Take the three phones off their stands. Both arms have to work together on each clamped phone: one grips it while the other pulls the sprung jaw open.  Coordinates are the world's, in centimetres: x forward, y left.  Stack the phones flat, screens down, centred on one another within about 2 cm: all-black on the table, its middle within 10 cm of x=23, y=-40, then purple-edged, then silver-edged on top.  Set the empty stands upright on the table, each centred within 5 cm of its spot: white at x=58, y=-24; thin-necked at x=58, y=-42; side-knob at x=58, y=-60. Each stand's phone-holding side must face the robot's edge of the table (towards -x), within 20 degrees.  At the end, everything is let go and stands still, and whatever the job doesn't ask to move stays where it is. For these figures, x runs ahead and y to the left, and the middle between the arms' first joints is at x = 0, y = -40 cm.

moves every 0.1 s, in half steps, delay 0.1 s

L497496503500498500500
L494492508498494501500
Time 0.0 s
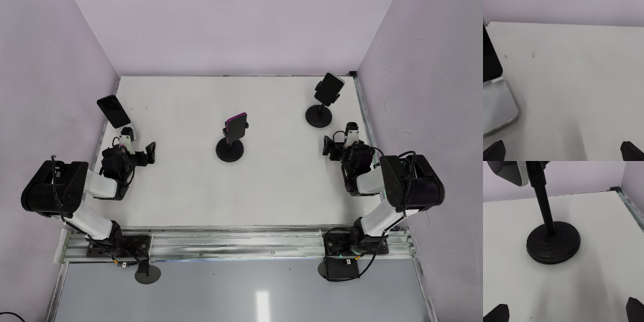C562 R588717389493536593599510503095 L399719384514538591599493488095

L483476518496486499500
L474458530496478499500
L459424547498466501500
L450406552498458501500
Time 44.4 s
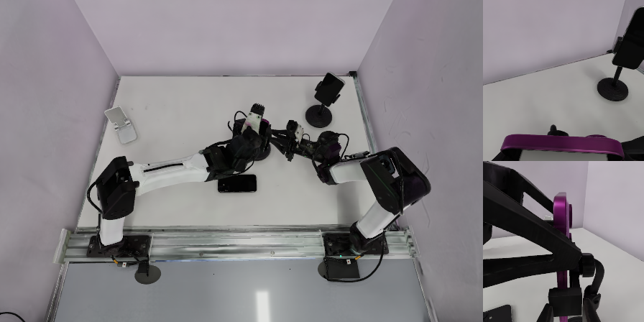C562 R519688373409501540540497591024 L510676379535530589592504462072

R491510484501492496478 L507488502
R495512485501492496490 L490488514503494501490
R498514486499494496490 L473488526504488507490
R498514486499494496490 L473488526504488507490
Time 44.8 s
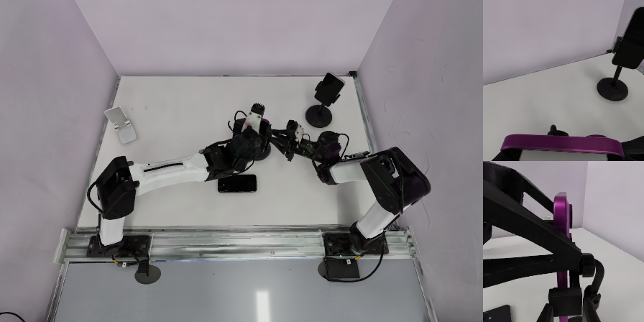C562 R519688373409501541541497591024 L510676379536530589592504462072

R503516482499494496490 L460490532508482510490
R506516481499494496490 L447490538508478512490
R508516479499492496490 L444490540509474514490
R513518477499492496490 L436490542509472516490
R519518475499494496490 L431492546510470518490
R521518474499494496490 L425492548511468520490
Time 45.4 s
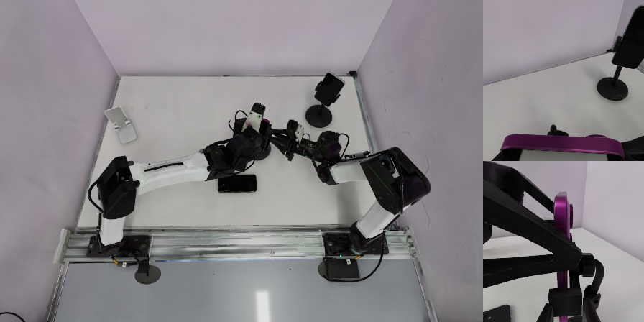C562 R519688373409501541540497591024 L510676379536530589592504461072

R523518474499494496490 L421492549511466520490
R526518470498494494490 L418492550511464520490
R530518469498496494490 L414492551509464522490
R530518469498496494490 L412492552509462522490
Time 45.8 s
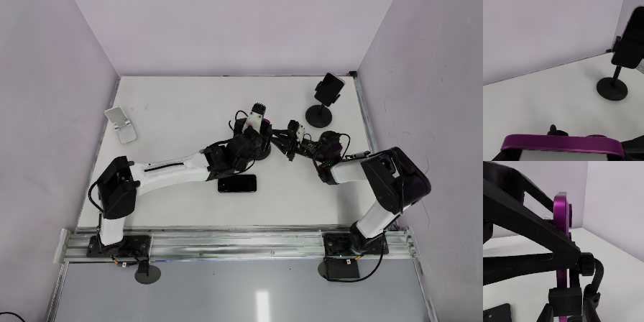C562 R521688373408501540540497592024 L510676379536530588592504461072

R528520470496496495490 L412492552509462522490
R525518473496496495490 L412492552509462522490
R522518472497496497490 L412492552511464522490
R520518472497496497490 L412492552511462522490
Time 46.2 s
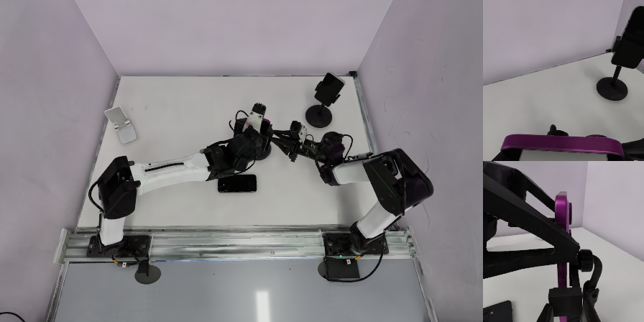C562 R522688372408501540540497592024 L510676379536530588592505461072

R518518473497496497490 L412492552511462522490
R517518475498496494490 L412492552511462522490
R517518475498496494490 L412492552511462522490
R517518475496496495490 L412492552511462522490
R517518475496496495490 L412492552511462522490
R517518475496496495490 L412492552511462522490
R517518475496496495490 L412494552509476522490
R517518475496496495490 L414496551507490523490
R517518475496496495490 L414500551507502523490
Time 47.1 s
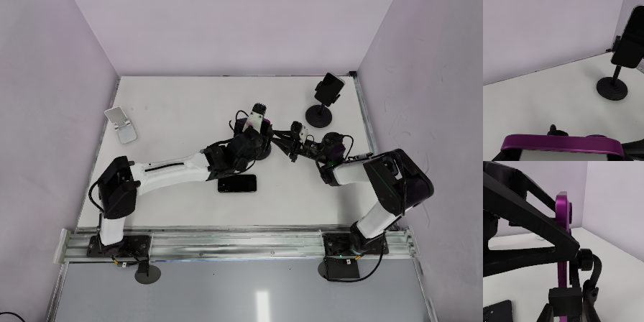C562 R523688372409501541541497591024 L511676379537530588591505459072

R514518472496494495490 L413500550505512522490
R513518470497494497490 L412502548503516522490
R513518470497494497490 L415504549503518522490
R513518470497494497490 L415504549505520522490
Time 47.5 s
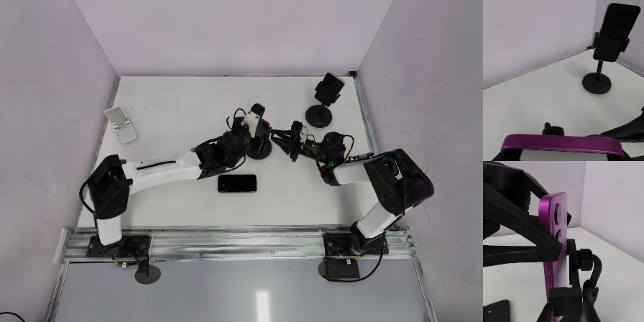C562 R523688373409501542541496591024 L511676378555531578581505441072

R512516471497492497490 L417506548505520522490
R500516475496492495490 L418504550506510519490
R487516479496492495490 L418504552508500518490
R475520483497492497490 L424504550508490516490
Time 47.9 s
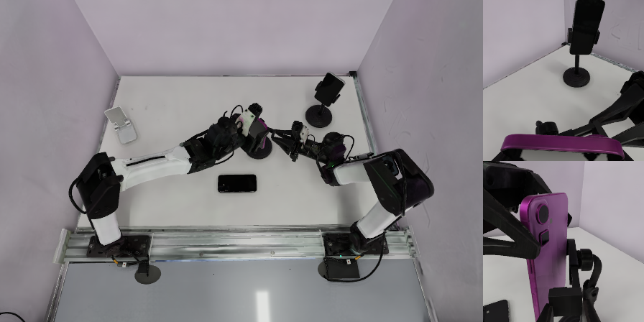C562 R523688373410501543543496590024 L510676377570533563565505425072

R464524487497490497490 L429502546509484514490
R465524488497490497490 L446498535507486508490
R470522485497488497490 L461492521506492504490
R476520478496488495490 L471490509503498501490
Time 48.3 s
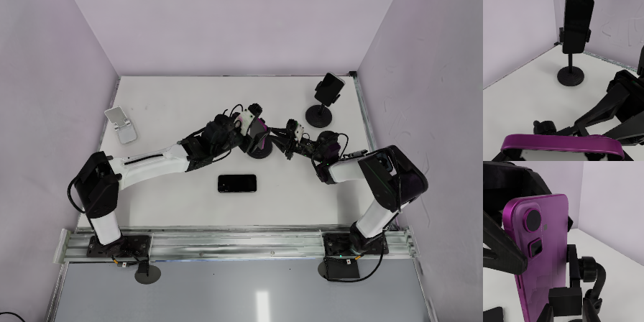C562 R518688375410500543543495590024 L511676376573533560562506422072

R479520473494486496490 L483486499501502497490
R481518475496488495490 L489484491503502495490
R479518475496486495490 L498482480503504495490
R481518475496486495490 L500484473503504495490
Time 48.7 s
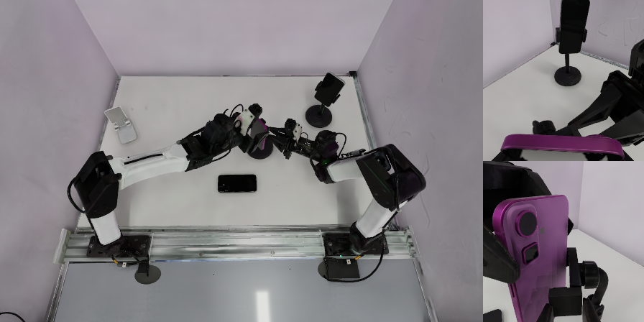C562 R518688376410500543543495590024 L511677376573534559561506421072

R481518475496488495490 L501478466503502495490
R483518474496488495490 L489476459504502492490
R483518474496488495490 L481474449504502492490
R483518474494488496490 L474466452503502491490
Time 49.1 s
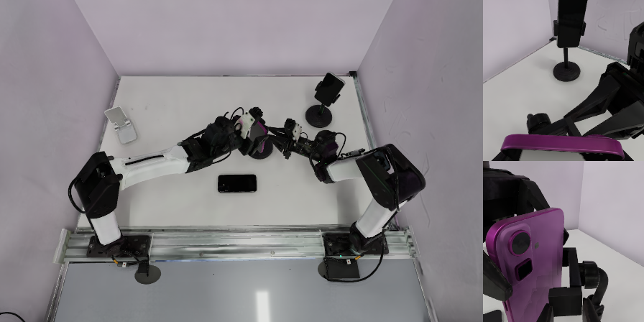C562 R518688376410500543543495590024 L510683372572539557560506420072

R483518474494488496490 L472444461508500485490
R483518474496488495530 L462430460509498482490
R483518474496488495530 L448434452509498482490
R483518474496488495528 L451444440510502480490
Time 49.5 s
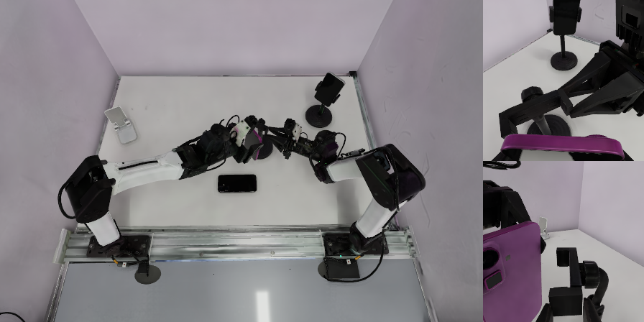C562 R517688375409500542542495590051 L505683368572539557560507420072

R486518477496488495500 L460448435513504475490
R489518480496490495500 L486458433514508466490
R489518480496490495500 L509464430516512459490
R499518477496490495500 L528466430518516452490
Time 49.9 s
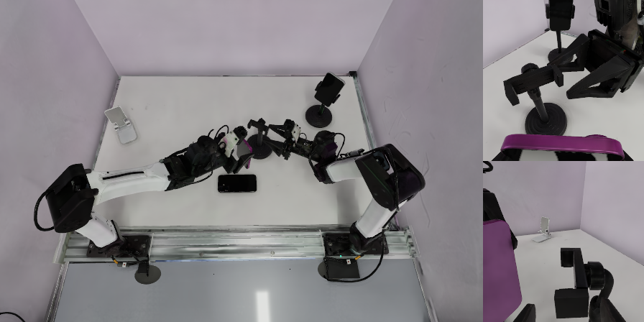C562 R517688375409500542542496591052 L500685359575535555557507418072

R508518472496490495500 L536460431521518447490
R532518462496490495500 L540456434520518445490
R555518450496490495500 L540462436518520446490
R566516445495488491500 L533466441514518451490
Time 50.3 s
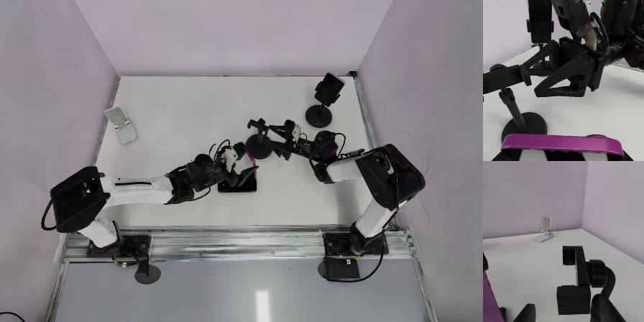C562 R520690374409502541541497591052 L505688350584520551551504414072

R561504442499482490500 L525460448512516454490
R536502444499470484540 L515450457510514459490
R522518444496464476540 L509448463509512463490
R507534445491460471529 L503452472505508471490
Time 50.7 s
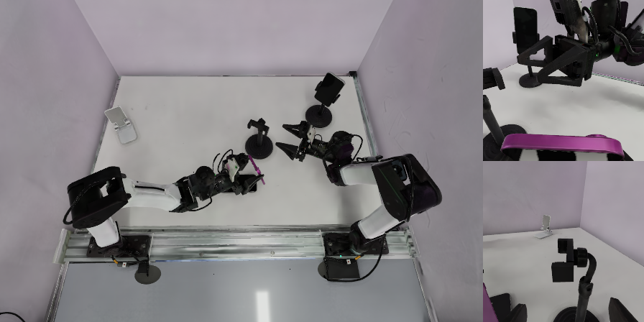C562 R529687370407506536536493593092 L509688346588507547547502412072

R498530450491456471500 L501458477503506478490
R495522453491456473500 L499468477503506482490
R497522453490458476500 L496472480501506485490
R497522446489458478500 L496474482500506487490
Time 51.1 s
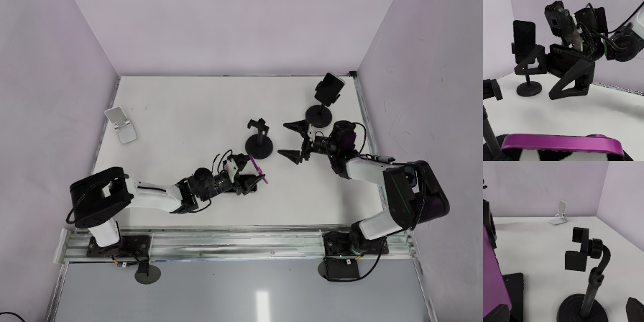C562 R529688369404516524523490597095 L510686345588503547547502412072

R498524444487458481500 L496478482500506487490
R498520442488460483500 L496478482500506487490
R499518439487460485500 L496480482500506487490
R500520437485460486500 L496478482500506487490
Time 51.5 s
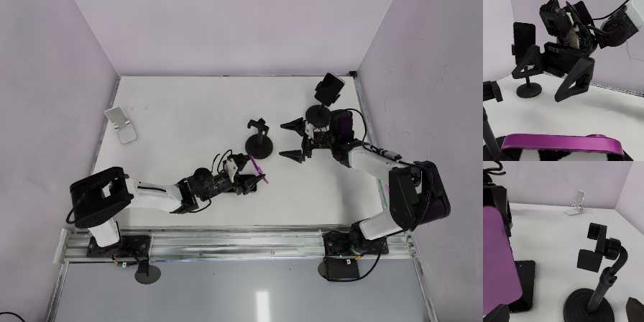C562 R529688367404526510507488599095 L510686345588503547546502411072

R500522435481460487500 L496480482501504489490
R501522432480462490500 L496480482499504490490
R502518428480462492500 L496480482499504490490
R500512424479462494500 L496480482499506490490
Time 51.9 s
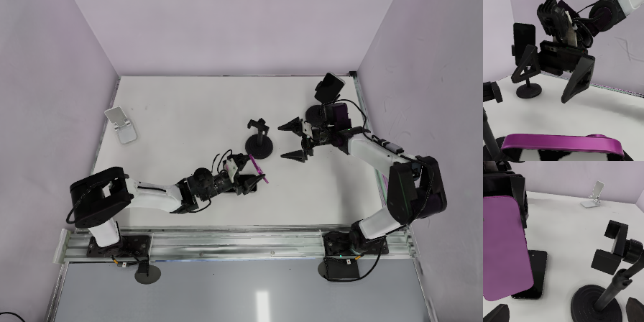C562 R529689365406534499495489599095 L510686345589503546546502411072

R498504425480460496500 L496482482499506490490
R500500422478460497500 L496480482501506489490
R499496418478460497500 L496480482501504489490
R497492413476458497500 L496480482501504489490
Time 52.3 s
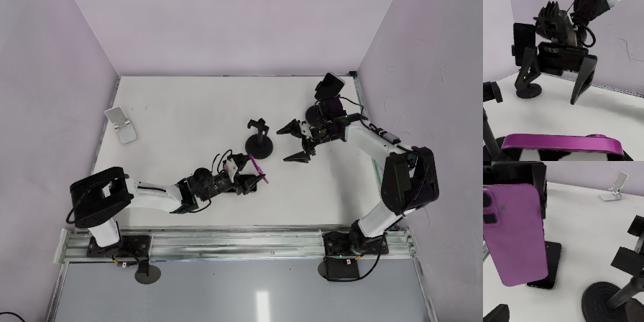C562 R529690361410540483478492597095 L510686345589503546546502411072

R496490411476458497500 L496480482499504490490
R490494411476460497500 L496482482499506490490
R486496412476464497500 L496480482499506490490
R486496420476472497500 L496480482501506489490
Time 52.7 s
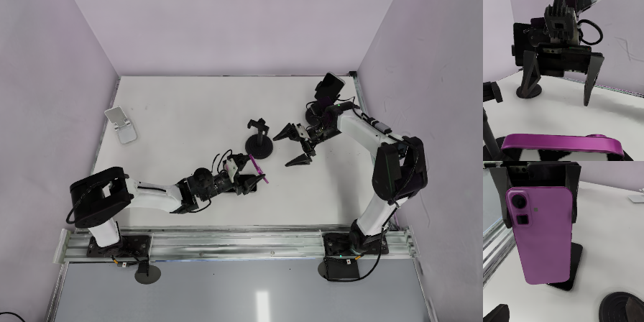C562 R527691355415542469463495593095 L510686345589503546546502411072

R485494435479480501500 L496480482501504489490
R488496449482490502500 L496480482499504490490
R486496456482494502500 L496480482499504490490
R482498459484496503500 L496480482501506489490
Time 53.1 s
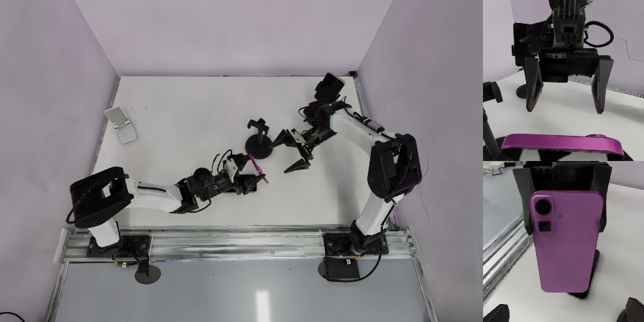C562 R525691350418543462456497590095 L510686345589503546546502411072

R485500461482498502500 L496480482501506489490
R487500460482498502500 L496482482499506490490
R489500459482500502500 L496480482499504490490
R493496460482500502500 L496480482499504490490
